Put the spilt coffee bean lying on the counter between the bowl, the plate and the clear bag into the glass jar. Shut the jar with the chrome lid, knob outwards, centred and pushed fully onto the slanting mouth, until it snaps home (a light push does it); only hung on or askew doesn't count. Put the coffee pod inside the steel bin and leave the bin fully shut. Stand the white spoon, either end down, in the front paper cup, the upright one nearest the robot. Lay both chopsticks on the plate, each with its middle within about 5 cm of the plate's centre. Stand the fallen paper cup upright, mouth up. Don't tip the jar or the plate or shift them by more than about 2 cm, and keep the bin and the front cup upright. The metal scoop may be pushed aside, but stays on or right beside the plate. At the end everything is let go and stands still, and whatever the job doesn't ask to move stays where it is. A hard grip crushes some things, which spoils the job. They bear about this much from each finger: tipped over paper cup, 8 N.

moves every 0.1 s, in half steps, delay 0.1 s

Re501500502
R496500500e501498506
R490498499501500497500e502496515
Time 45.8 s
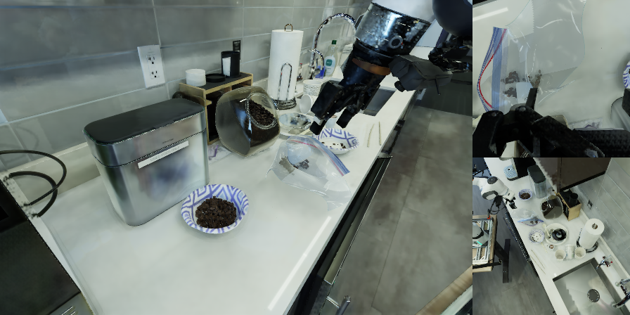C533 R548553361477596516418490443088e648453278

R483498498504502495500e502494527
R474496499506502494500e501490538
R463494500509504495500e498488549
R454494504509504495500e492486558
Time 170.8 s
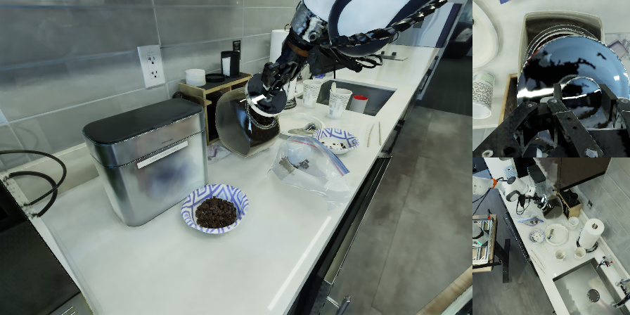C533 R523547409466585539424499435043e625450312

R501484518
R502492512
R502498503
R500502500
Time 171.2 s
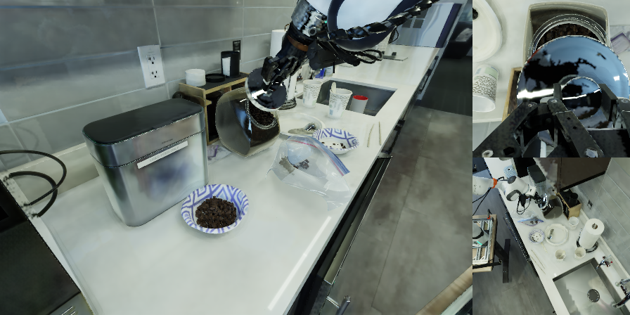C533 R523544412466585540423500436043e625450312

R499504498
R499504498
R497504499
R497504499
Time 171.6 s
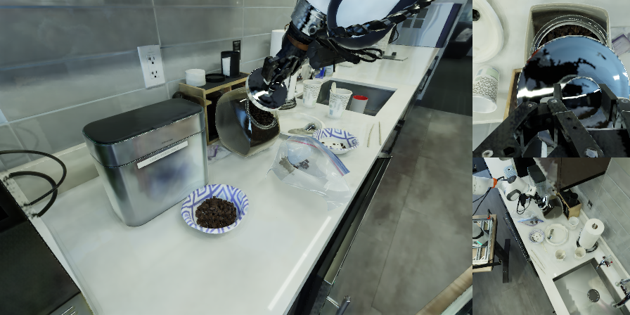C533 R524544412467585540423500436043e625450313

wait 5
R498504497
R500508496
R503522489499496503490
R507534484498496504490
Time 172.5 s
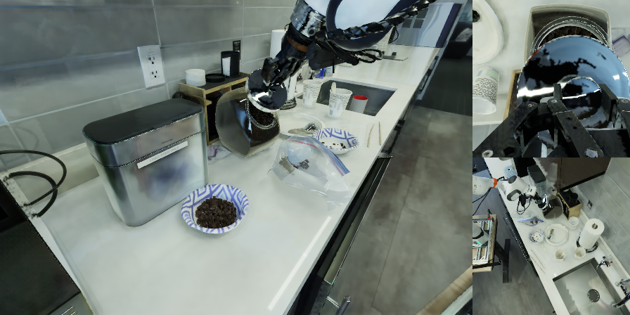C533 R523545412467586540423500436043e625450313

R509546479497494506490
R511552475497492506490
R509550483499492505490
R506542490499492505490
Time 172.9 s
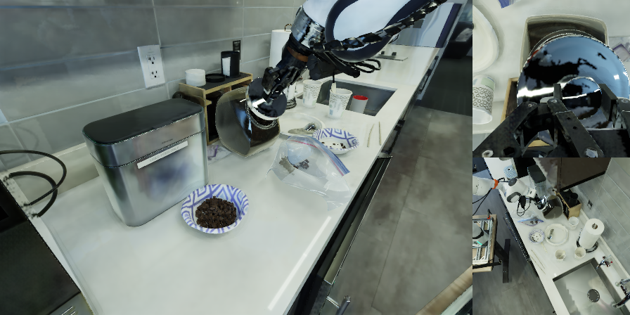C533 R524551410466586538424498435043e623451314

R502530496500494504490
R501518502500496504490
R501510502
R503504501
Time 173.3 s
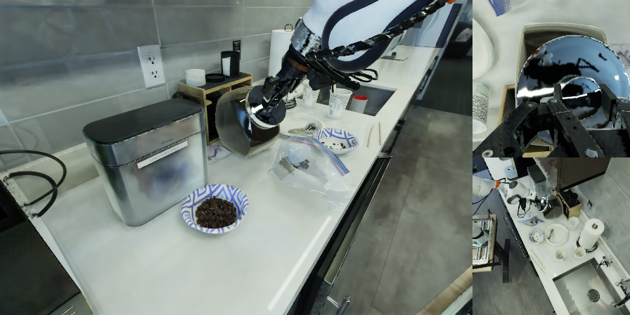C533 R524556409465586536425497434043e621451315

hold
hold
hold
R504500500
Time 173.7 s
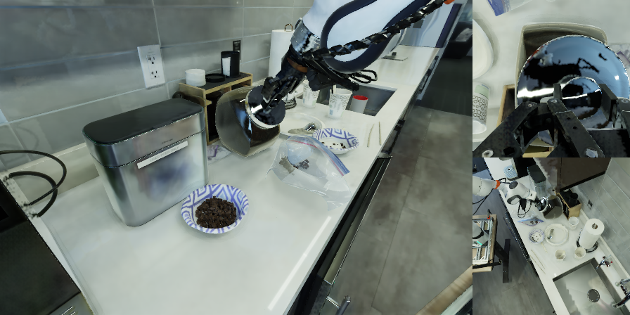C533 R524556410464586536425497434043e621451315

R505502497
R504502495
R502500496
hold
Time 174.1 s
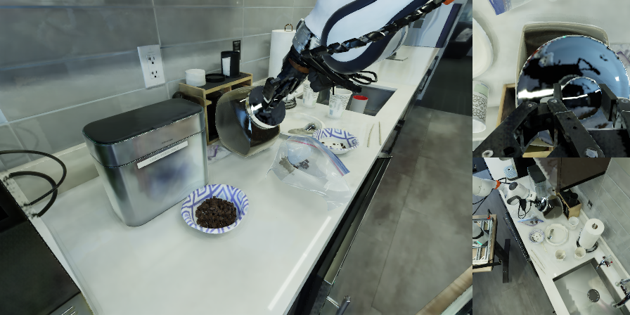C533 R524556410463585537426496433043e621451315

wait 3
R500498500
hold
R498502504
R496506505
R493508508
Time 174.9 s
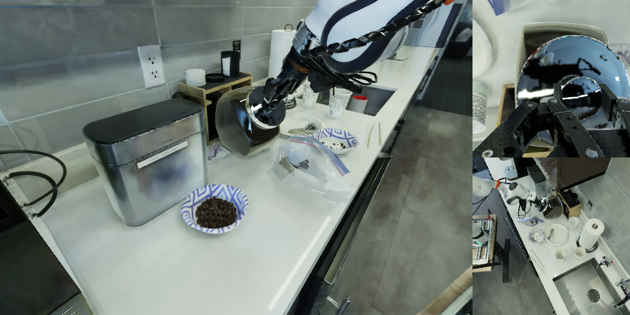C533 R524557410463585536426496433043e621451315

R490512510
R487516514
R485520518
R483522519
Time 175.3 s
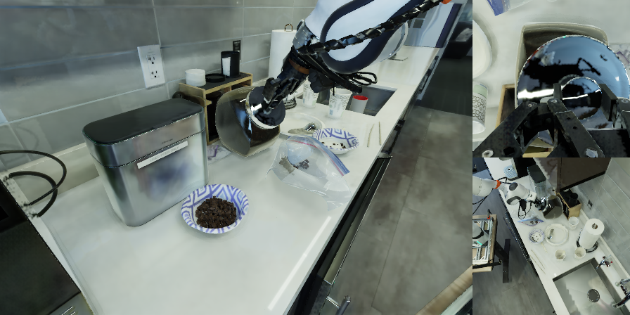C533 R524557410462585536426496433043e621452315

R482522522
R482518522
R481516520
R482514517
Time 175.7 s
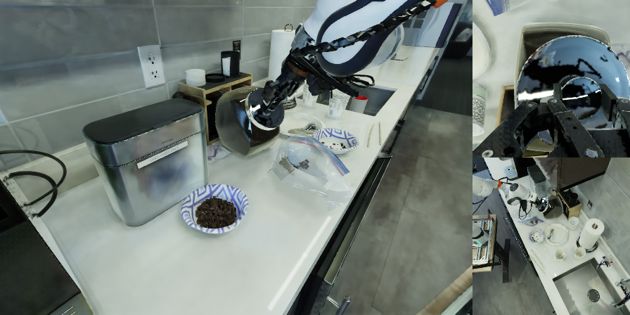C533 R523559411462585536426496433043e619452316

R486512515
R487510514
R486508512
R488508511
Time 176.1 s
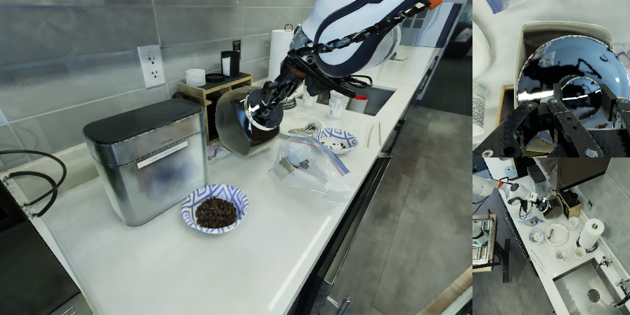C533 R523559412462585536426496433043e618452317

R491508508
R494506506
R496502505
R497500502
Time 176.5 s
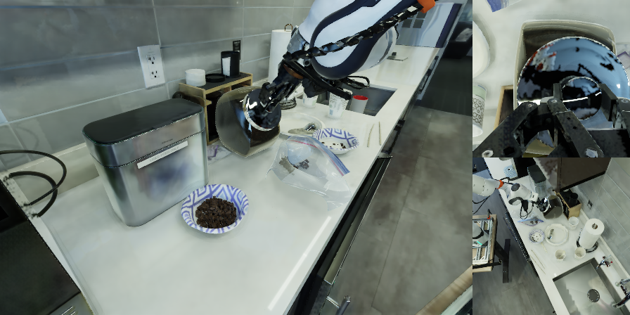C533 R522560412463585536426496433043e617453318

R497500502
R497500502
R497500502
R497500502
R497500502
R497500502
R497500502
R497500502
R497502502500500500521
R497502502500500500521
R498502501500500500521
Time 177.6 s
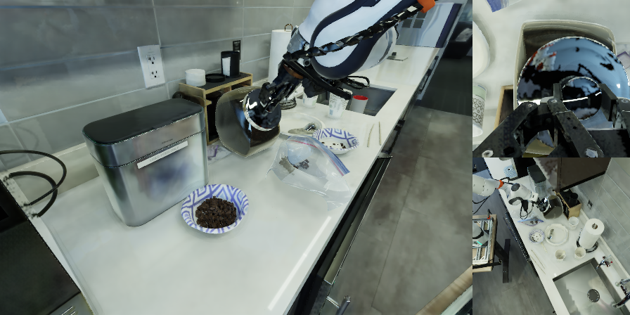C533 R522560413463585536426496433046e616453318

R499500498500500500513
R509490488
R516480479
R535460464
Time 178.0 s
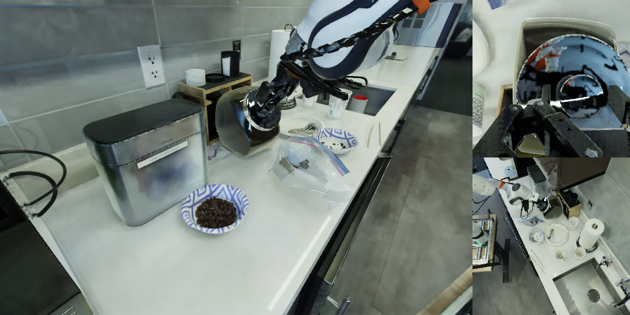C533 R521560413463585537426497433064e616453318

R553438447
R604446456490518499500
R653460470479538496500
R693492500471556494500
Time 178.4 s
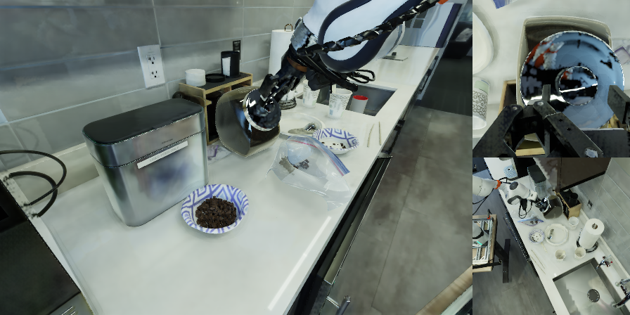C533 R525555411464585537424496435064e622451315

R711516522467566494500
R712534535466572492500
R706544541464574493500
R698548543463574491488
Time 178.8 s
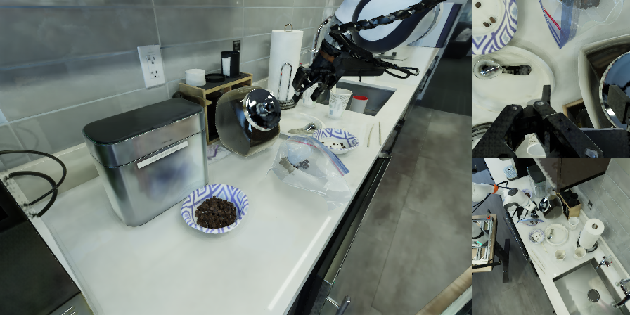C533 R553557418477592532408490463064e631450312

R693546546463574491488
R680542549467566494492
R669542553471560494500
R663546554474554494500
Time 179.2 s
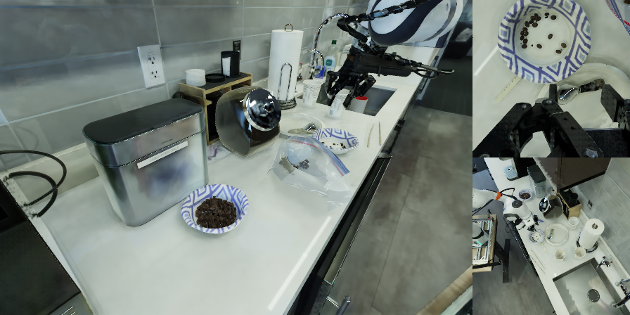C533 R582563427489597522401489498051e633450315

R661548555474550494500
R659548556474548494500
R661548560473546493500
R658546559474544492500
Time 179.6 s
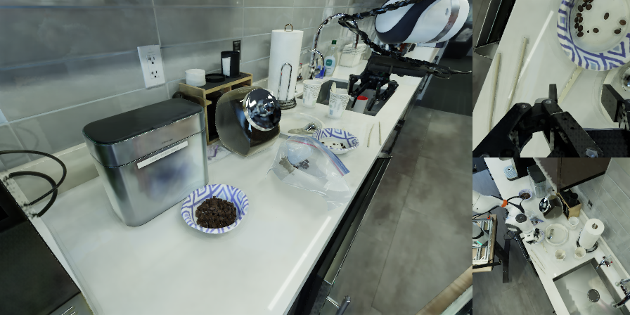C533 R606569437495599513403491524052e629453323

R653546558474542492500
R623538545478532494500
R595530533481524495500
R556518517486516496500
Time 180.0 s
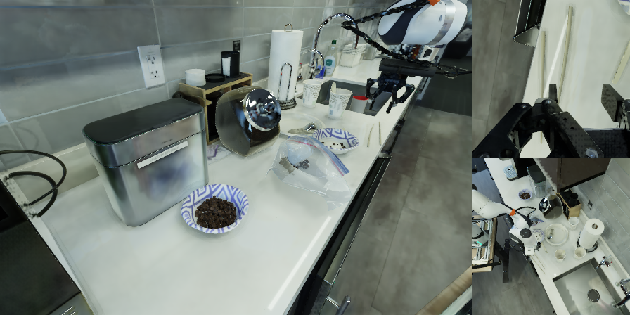C533 R628575445499600505410497543052e623458334

R530508504490510499500
R515502494493506500500
R511498487494504501500
R512496484494504501500
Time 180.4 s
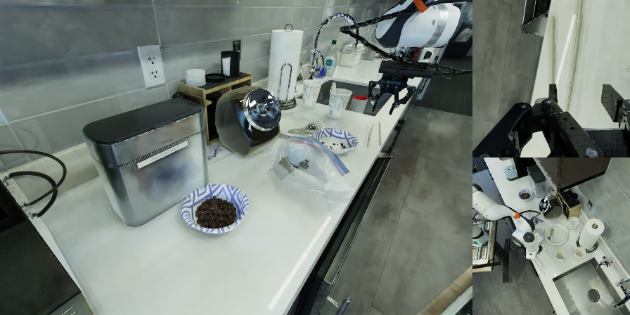C533 R632578449501600502411500546052e621461339

R511496482494504501500
R510496485494504501500
R507496489
R503496494
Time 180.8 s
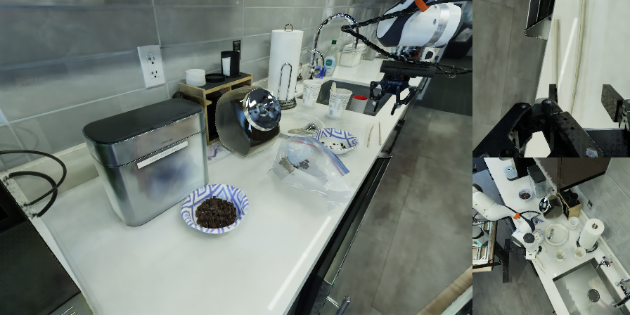C533 R632578448501600500412500547052e621461340

R500496496
R498496497
R498496497
R498496497
R498496497
R498498497
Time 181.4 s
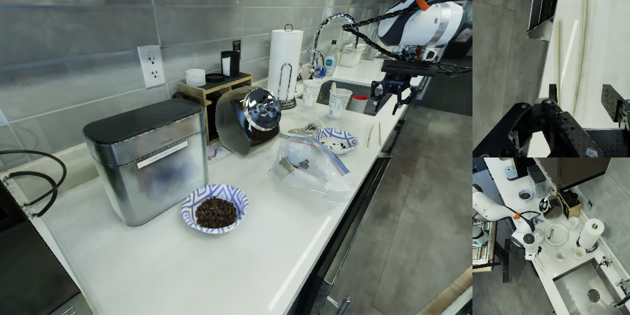C533 R633577447500600499412501548052e621461340

hold
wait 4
R502512499
R504520502
R507542512
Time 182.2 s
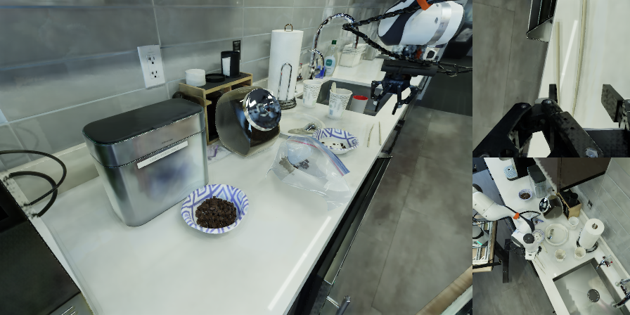C533 R633577447500600499412500548052e621461340

R513564523
R517586534
R521602541
R519598542
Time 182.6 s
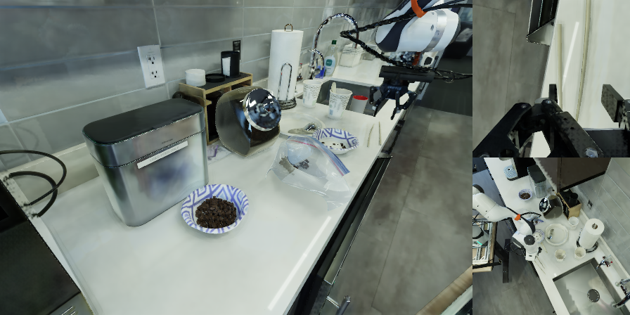C533 R633582446500600498413501549052e621462341

R517586541
R512566537504498500500
R508550534505496501500
R506538531505496501500
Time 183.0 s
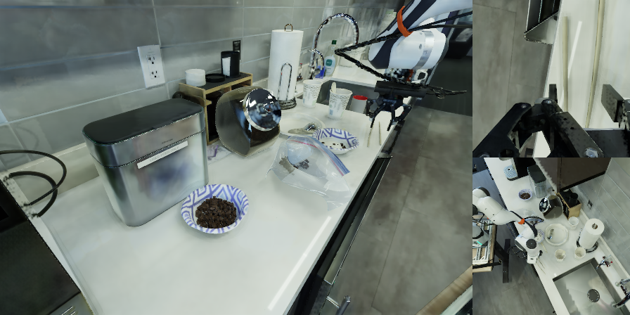C533 R635594448501600497413502550052e618467348

R508530530505496501500
R509528527505496501500
R509528527505496501500
R508530526505496501500
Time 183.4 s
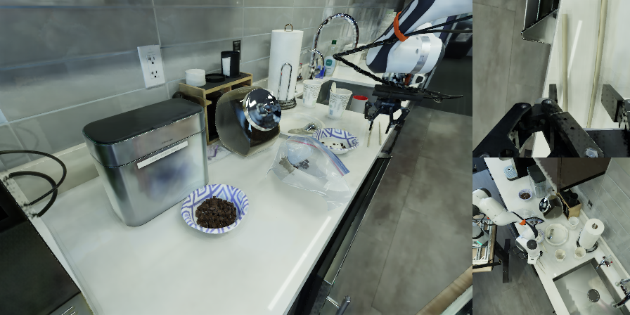C533 R635597448501600497413502550052e617469350

R508530526505496501500
R508528526
R508526526
R509522525
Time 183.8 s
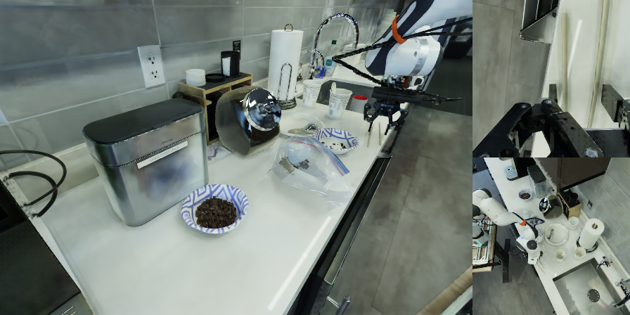C533 R635598449501600498413502549052e617469350

R509520525
R509518525504498502460
R508518526504498502460
R507516521503498501460
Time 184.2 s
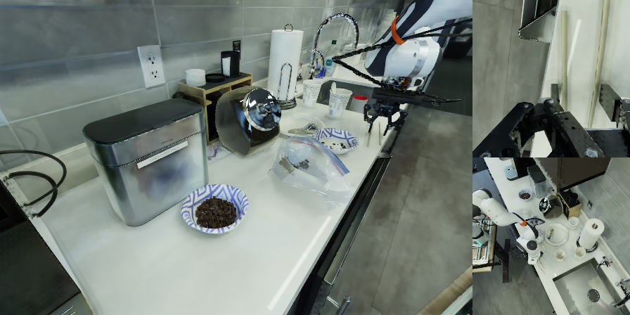C533 R635599449501600498413502549048e617470351

R506512515503498501462
R506512506502498499472
R502514499499500498482
R501514495499500498493
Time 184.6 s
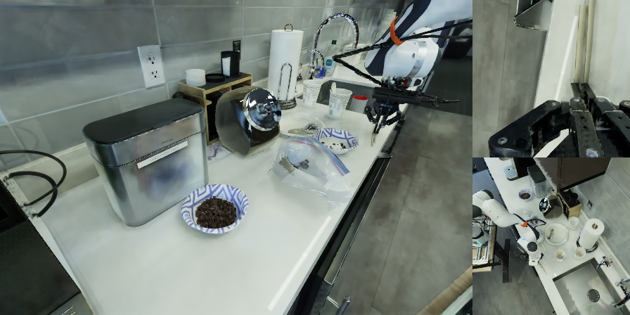C533 R636599452500600500413499548004e617471353

R499512494
R499512494
R499512494
R499512494
R499512494
R499512494
R499512494
R499512494
R499512494
R499512494
R499512494
R499512494
R499512494
R499512494
R499512494
R499512494
R499512494
R499512494
R499512494
R499512494
R499510494
R499506494
R500498496
R501490497
R497484499497500499530
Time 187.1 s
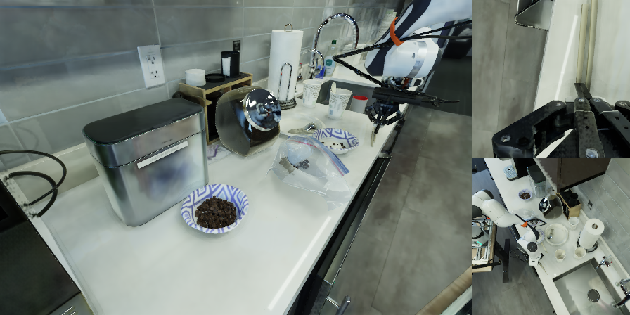C533 R636599452500600501412499548000e617471353

R494478501497500499530
R493476500497500499526
R493476495497500499516
R493478492497500499507
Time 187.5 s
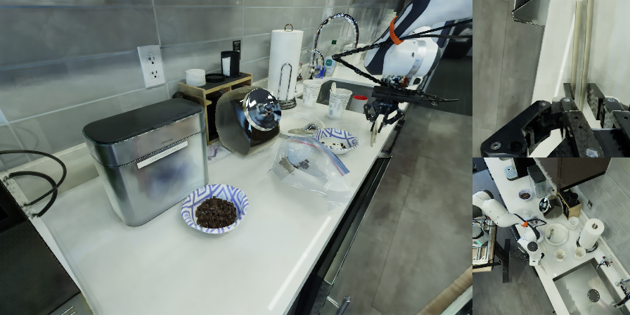C533 R635599454500600501412499548026e617471353

R494482490
R496482489
R495482487
R495482487
R496482489
R497484490
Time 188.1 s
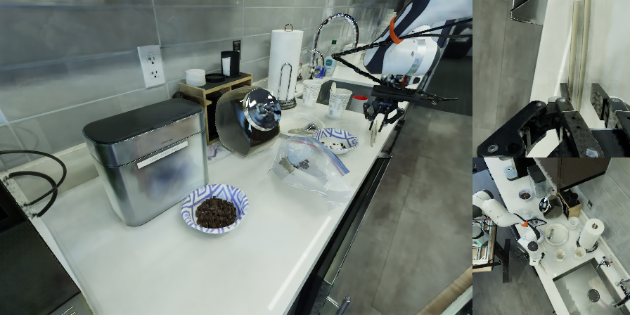C533 R635598454500600501412499547030e617471353

R499486491
R500490493
R500494493
R501500495
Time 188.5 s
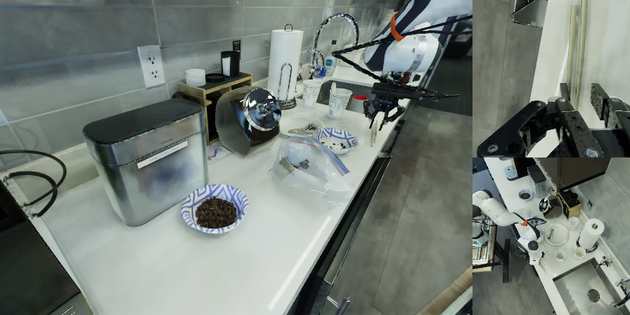C533 R635596454500600500412500548030e617470352

R501504495
R501504495
R500504496
hold
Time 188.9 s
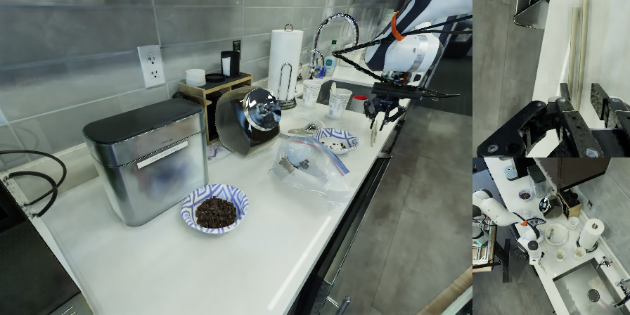C533 R635596453500600500412500548030e617470351

hold
hold
R502498503
hold
hold
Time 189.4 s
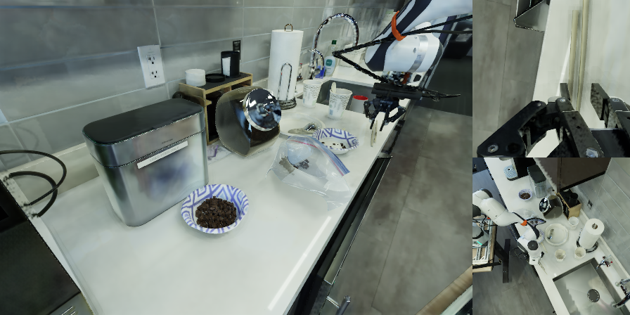C533 R635596452500600500412500548030e617470351

hold
hold
hold
hold
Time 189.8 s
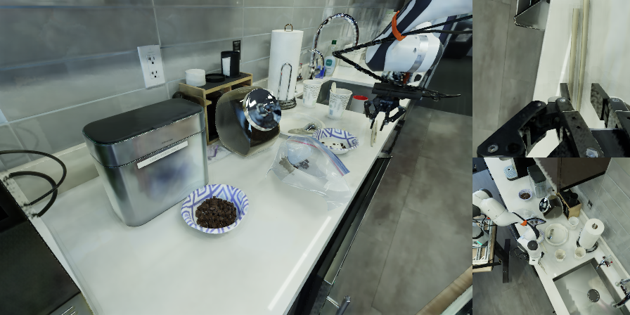C533 R635596453500600500412500548030e617470351

R498504501
R498508501
R500516500
R498522501
R498524501
R498526504
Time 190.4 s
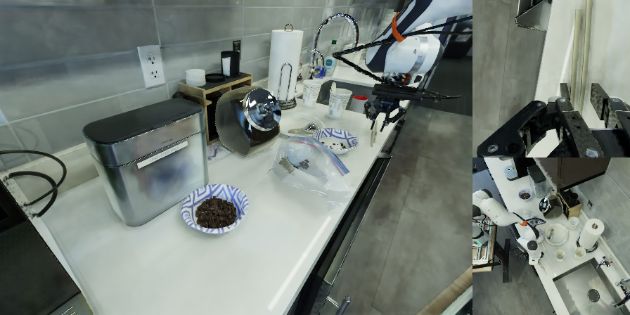C533 R635597452500600500412500548030e617470351

R497526506
R498528508
R499528510
R499530510
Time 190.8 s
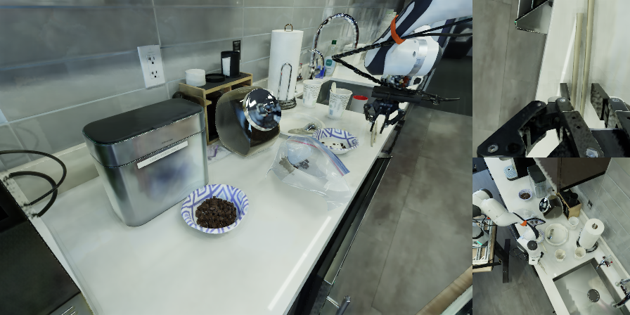C533 R635598451501600500412501548030e617470351

R499526510
R499524510
R500520512
R500518512
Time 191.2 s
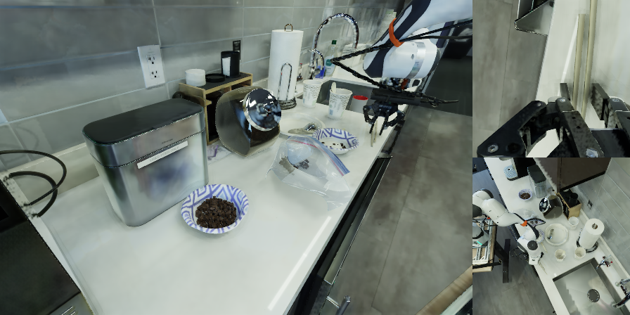C533 R635600451501600500412501548030e616471352

R500518512
R500516512
R500516512
R499514510
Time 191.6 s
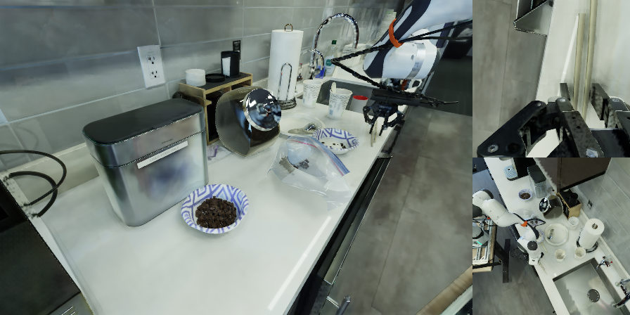C533 R635600451501600500413501549030e617471352

R499514510
R500514507
R500514504
R500500500500500500500
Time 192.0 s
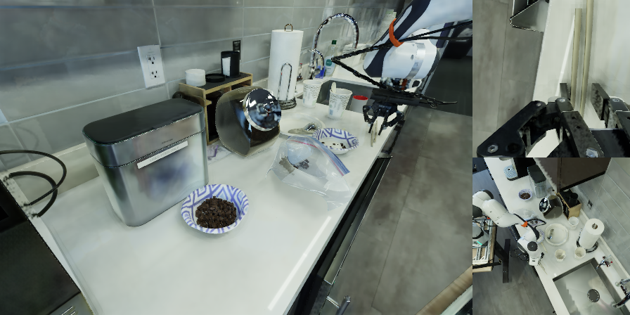C533 R635600452500600501413499549030e617471353

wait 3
R500502500
R500504500
R500508500497500499500
R500510500
R499510498
R501510497
R501510497
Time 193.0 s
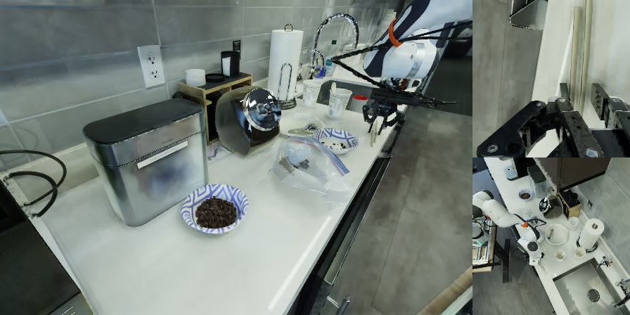C533 R635600453499600501413499549030e617472353

R500510496
R500510496
R500510496
R500510496
R500510496
R500510496
R500510496
R500510496
R500510496
R500510496
R500510496496500498470
R500510496496500498470
R500510496496500498474
R498508492497500499484
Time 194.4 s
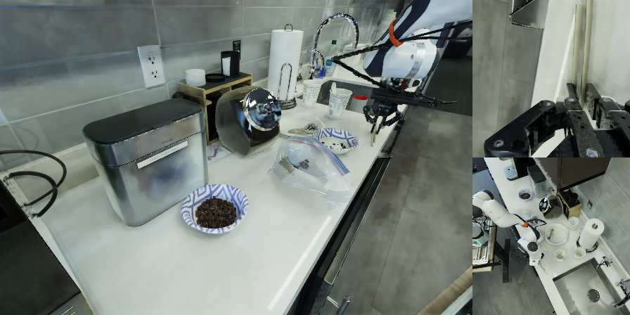C533 R635600453500600501413499549015e617472353

R498504492497498499487
R498504492497498499487
R498504492497498499487
R498504492
R498504492
R498504492
R498504492
R498504492
R498504492
R498504492
R498504492
R498504492
R498504492
R498504492
R498504492
R498504492
R498504492
R498504492
R498504492
R498504492
R498500492
R499496494
R500484496
R501472497
R501436497
R500402496
R470382492496506498490
